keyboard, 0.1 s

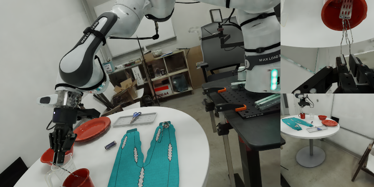R -352 264 418, -29 79 -54, 86 -3 -51, 14. Camera 439, -10 30 95, 95 30 0

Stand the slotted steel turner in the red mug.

> x14
